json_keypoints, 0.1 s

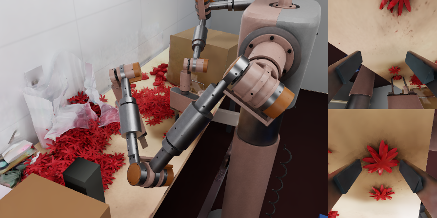R 323 -9 24, 0 0 -100, -96 26 0, 66. L 395 258 97, -16 -21 -97, 82 -57 -1, 78. Camera -67 999 775, 37 -76 -53, -90 -44 0
{"right": {"points": [323.0, -9.3, 144.0, 364.9, -20.2, 24.1, 281.9, 2.4, 23.9]}, "left": {"points": [413.7, 282.8, 213.0, 435.0, 229.7, 96.8, 355.0, 285.5, 97.5]}}

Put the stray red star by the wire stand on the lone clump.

{"right": {"points": [321.8, -9.8, 144.5, 363.5, -20.7, 24.4, 279.6, 2.3, 24.6]}, "left": {"points": [413.5, 282.7, 213.0, 435.0, 229.4, 96.8, 354.6, 285.5, 97.6]}}
